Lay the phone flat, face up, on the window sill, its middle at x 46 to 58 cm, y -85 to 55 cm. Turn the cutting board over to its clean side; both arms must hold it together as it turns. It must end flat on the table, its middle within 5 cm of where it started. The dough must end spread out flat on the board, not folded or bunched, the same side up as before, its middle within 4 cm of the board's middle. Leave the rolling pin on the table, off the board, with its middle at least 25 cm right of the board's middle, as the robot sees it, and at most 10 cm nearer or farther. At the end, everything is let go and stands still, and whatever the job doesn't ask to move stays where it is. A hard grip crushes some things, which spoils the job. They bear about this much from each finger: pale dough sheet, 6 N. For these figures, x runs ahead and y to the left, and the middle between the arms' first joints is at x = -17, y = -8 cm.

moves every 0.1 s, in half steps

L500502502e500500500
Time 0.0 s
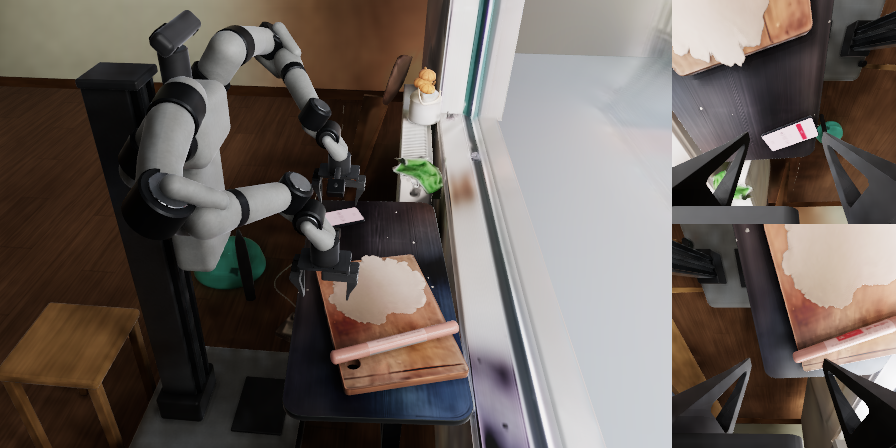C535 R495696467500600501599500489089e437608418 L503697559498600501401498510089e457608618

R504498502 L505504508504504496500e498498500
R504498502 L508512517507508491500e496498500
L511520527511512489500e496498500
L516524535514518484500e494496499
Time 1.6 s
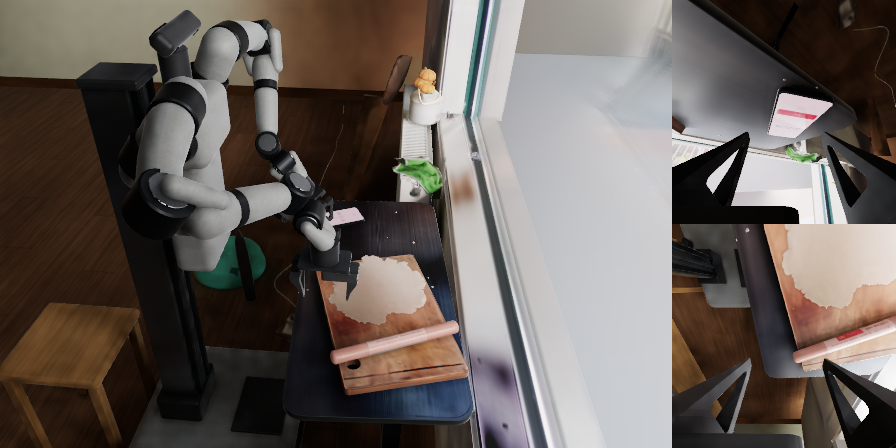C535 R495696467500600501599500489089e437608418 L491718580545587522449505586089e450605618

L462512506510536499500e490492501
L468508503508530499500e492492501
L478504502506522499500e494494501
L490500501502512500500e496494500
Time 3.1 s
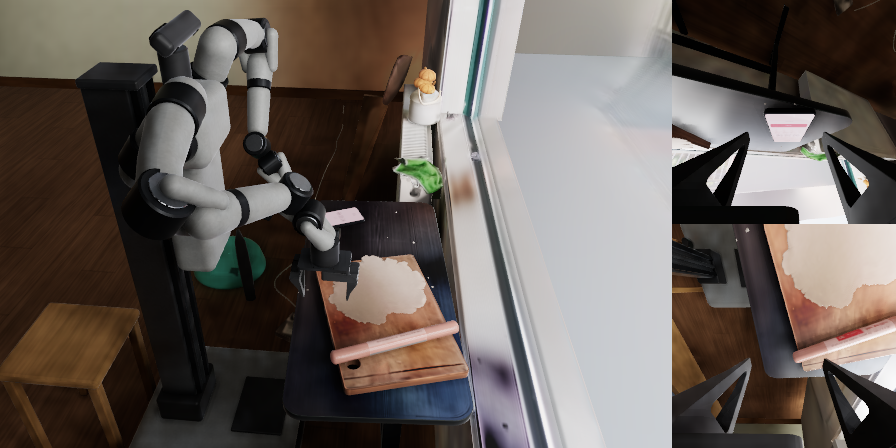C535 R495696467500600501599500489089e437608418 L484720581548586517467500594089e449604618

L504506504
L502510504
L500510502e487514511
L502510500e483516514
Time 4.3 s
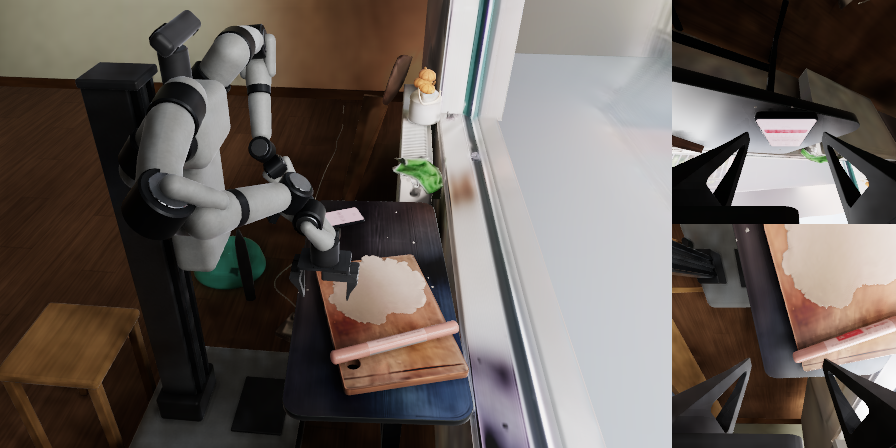C535 R495696467500600501599500489089e437608418 L487724583549585516467501595089e446609620

L496512502
L500512500
L500510498
L504510496
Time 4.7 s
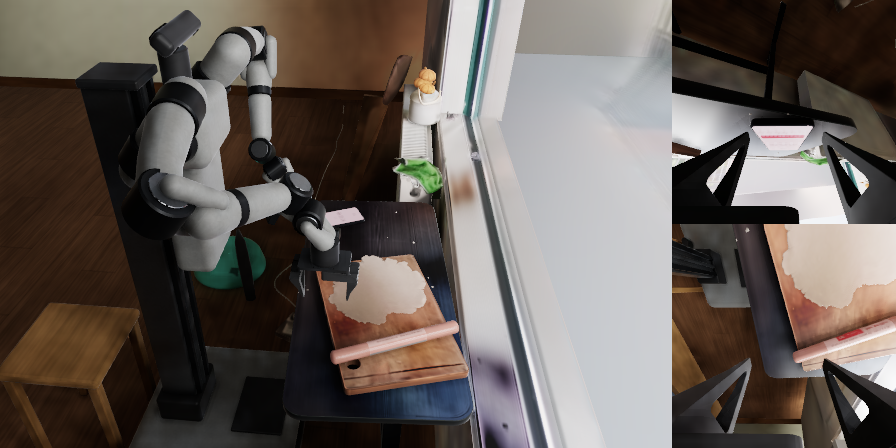C535 R495696467500600501599500489089e437608418 L486726584548586517467500594089e447610620

L504512498
L504512498
L504510496
L502510496
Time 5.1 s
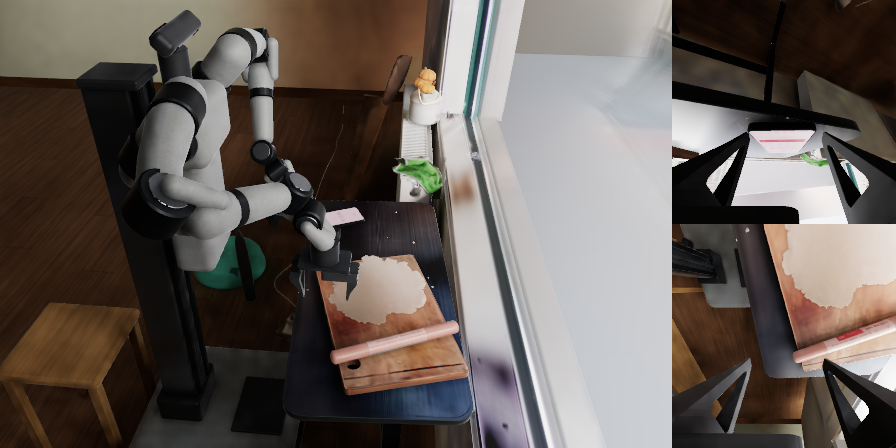C535 R495696467500600501599500489089e437608418 L487728585548586517467500595089e448611620

L500512496
L500512498
L502512496
L502512496
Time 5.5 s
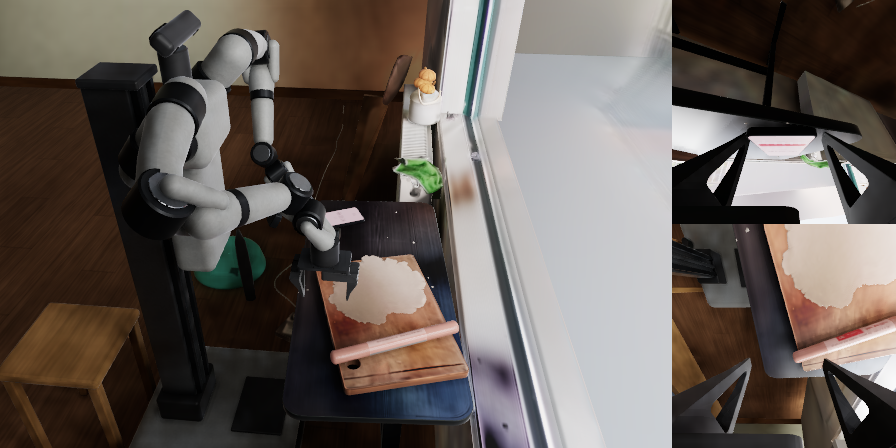C535 R495696467500600501599500489089e437608418 L487729585548586517467500594089e449612620

L500500500
hold
hold
hold
L498502498500500500460
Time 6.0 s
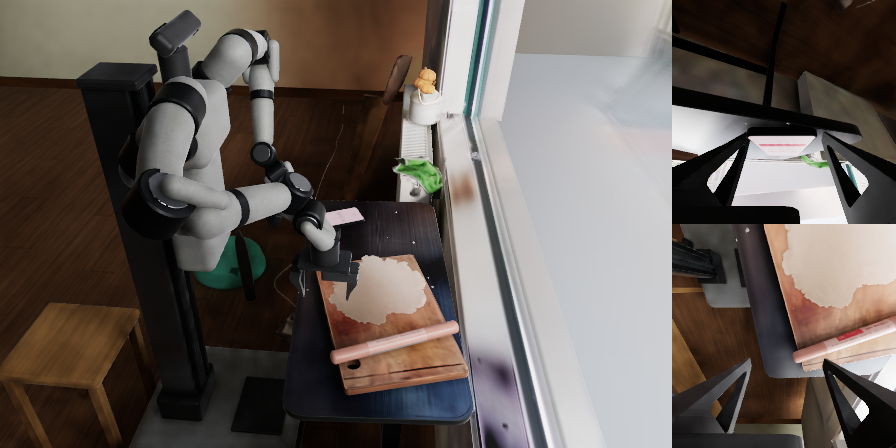C535 R495696467500600501599500489089e437608418 L487729585549586517467500594082e448612620

L498500498500500500460
L502470496500500500460
L507438491500500500460
L517416490500498498460
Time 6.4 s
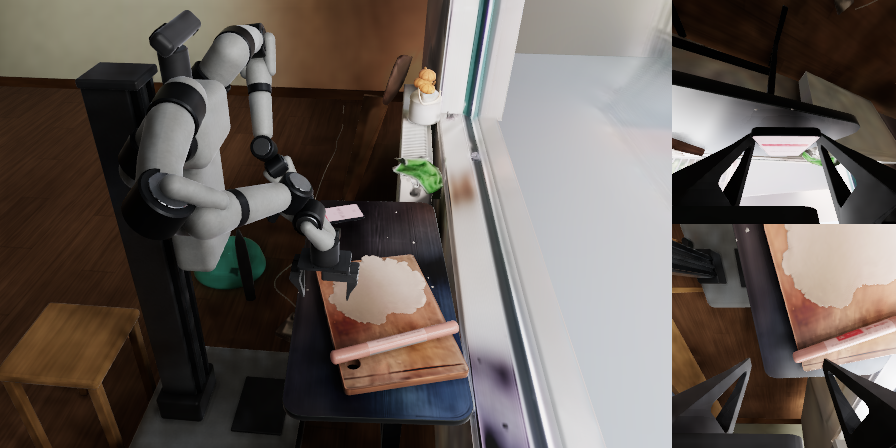C535 R495696467500600501599500489089e437608418 L487723583547587515468500595075e445607620

L519416494502498496460
L514448501
L508480501
hold
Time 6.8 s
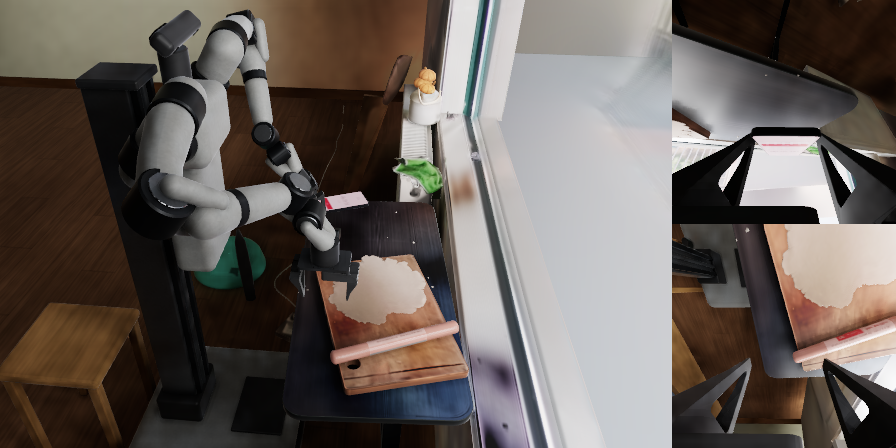C535 R495696467500600501599500489089e437608418 L490714582549586516467501595075e440600621

hold
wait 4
L508500501e504502500
L526506501504506498490e514508499
L553514503508516495490e530518499
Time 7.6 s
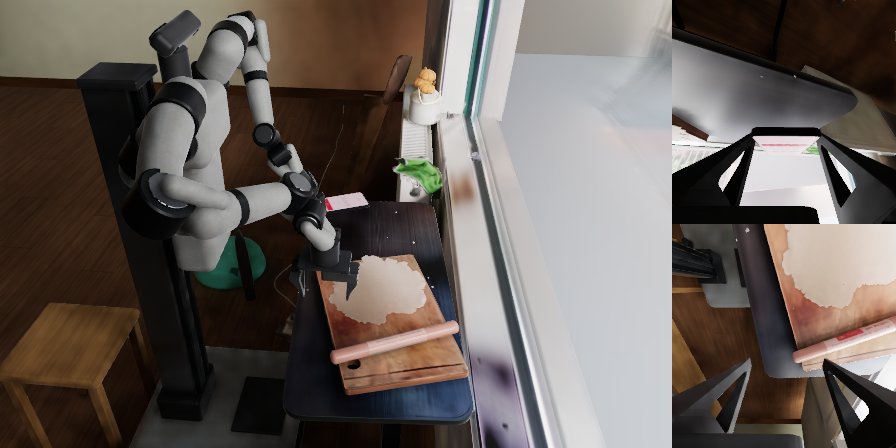C535 R495696467500600501599500489089e437608418 L492715583549586517470498595075e442602620

L586518499511522493490e544528496
L614520492513524491490e556538492
L637518482513526489490e565548487
L652516476513526489490e570554481
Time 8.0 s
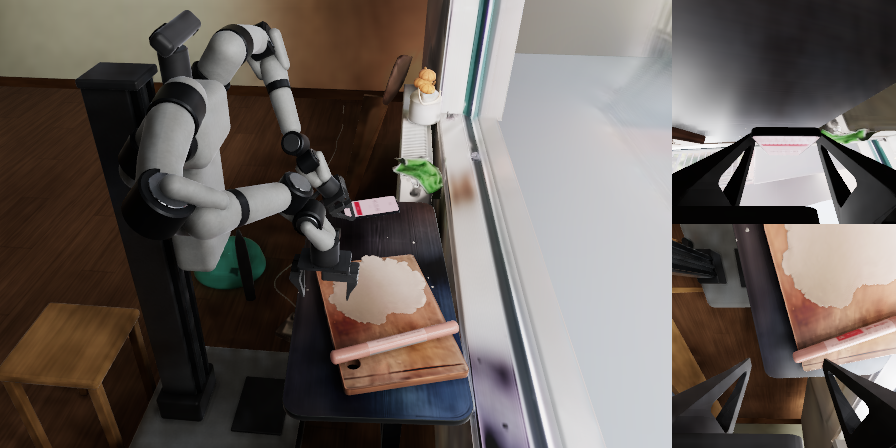C535 R495696467500600501599500489089e437608418 L516719583557580517485490598075e453609618

L664510467513522487490e574558472
L674500456509518487490e575564464
L675490446505512487490e574566458
L667484447503504490490e569568451
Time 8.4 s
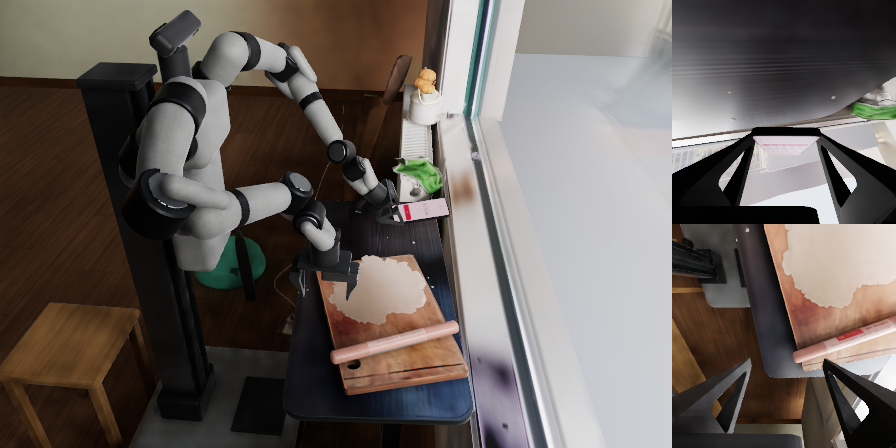C535 R495696467500600501599500489089e437608418 L551718578565574518492483598075e467621611

L648486449499498494490e565566445
L628490453494492499490e556564440
L605498461488488505490e550560439
L581506464485486510490e542556439
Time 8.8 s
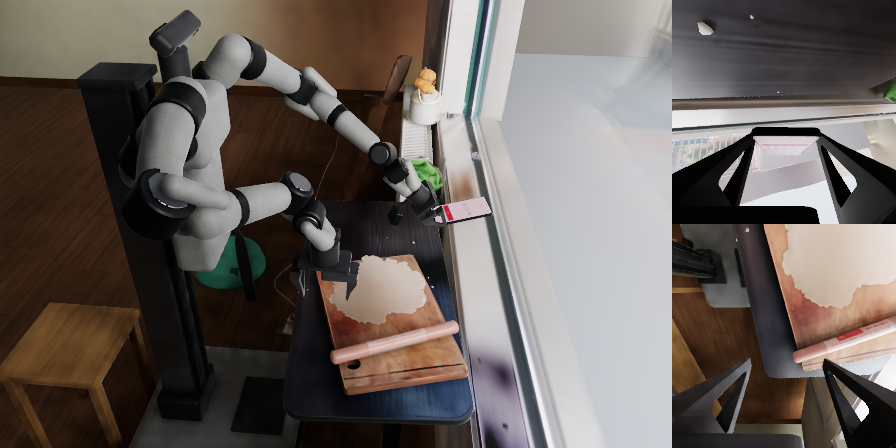C535 R495696467500600501599500489089e437608418 L577716572564574520484487598075e478633600

L555518466483486514490e534550442
L533526466482486516490e527542445
L515532468482488516490e521534452
L505530469481490514490e516528460
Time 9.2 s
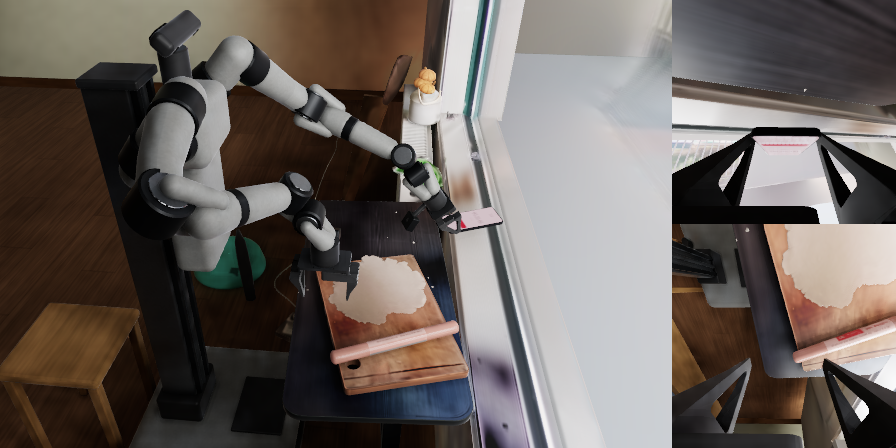C535 R495696467500600501599500489089e437608418 L583721568553583518474496597075e483641591

L499524474485492512490e511520471
L500512482491496507490e506510481
L503502488e503504492
L503498494
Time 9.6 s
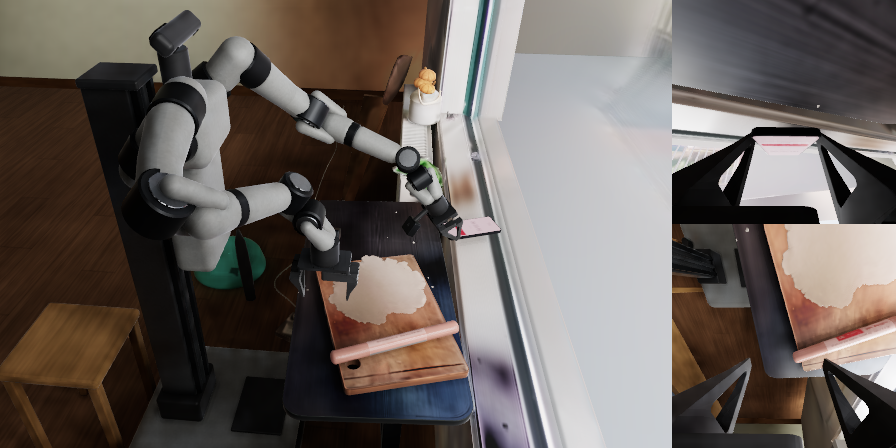C535 R495696467500600501599500489089e437608418 L582724566548586515472499596075e484644587

L504496498
L504494498
L506494497
L504494500
L504494498
L504496498
L504496498
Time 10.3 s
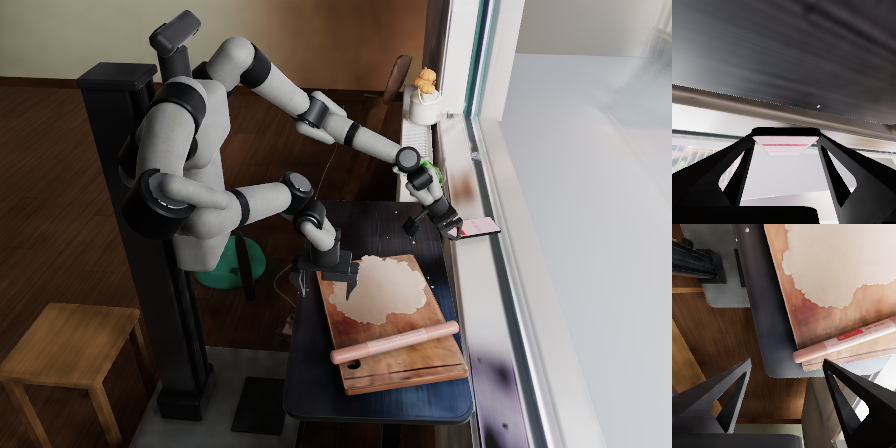C535 R495696467500600501599500489089e437608418 L582724566548586515472500596075e484644587

L504496498
L502496500
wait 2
L500516500
L500534500
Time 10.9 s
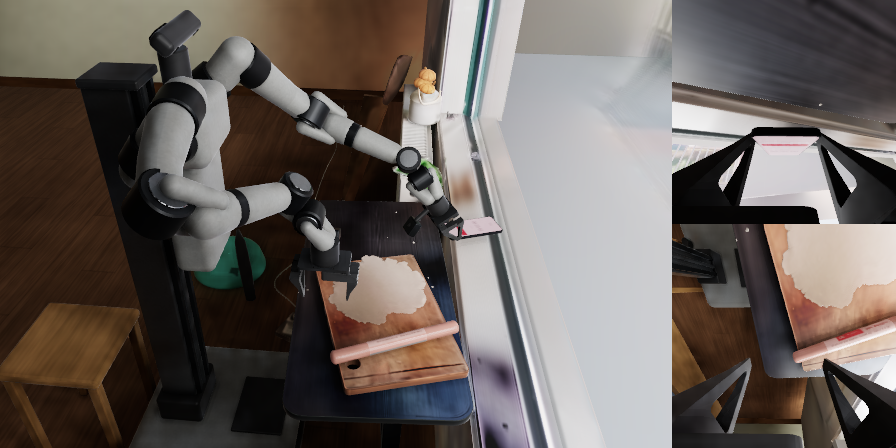C535 R495696467500600501599500489089e437608418 L583725566549586515472499596075e484644586

L498534498
L495524492
L495514494498500500516
L500504496498500498516
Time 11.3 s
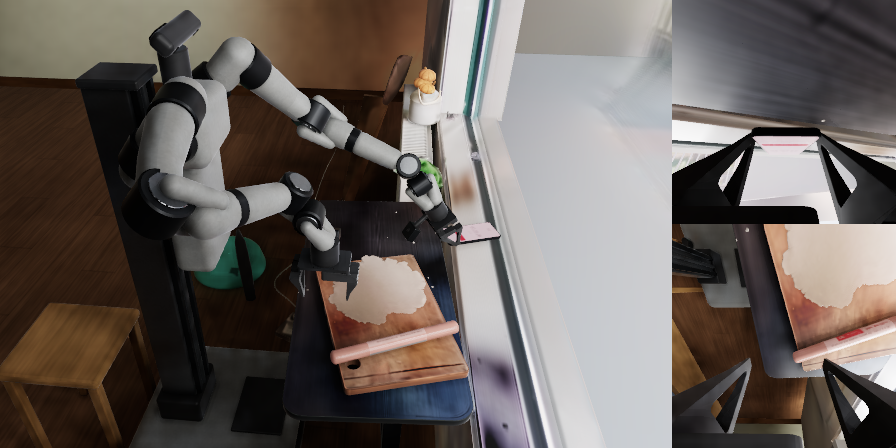C535 R495696467500600501599500489089e437608418 L583729566549586515472500596081e485645584

L500504500500500500514
L496508498
L496506498
L494508499
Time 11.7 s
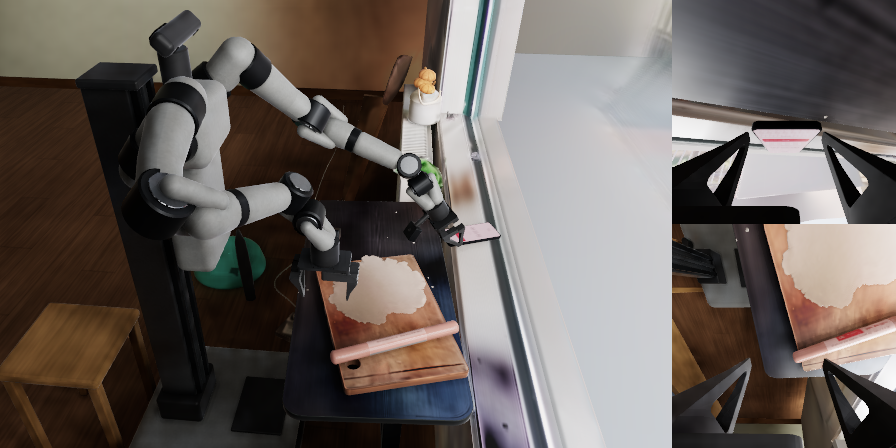C535 R495696467500600501599500489089e437608418 L583728566549586515472500596089e485645585

L494508499
L478470496
L461434492
L456414506
L460414526
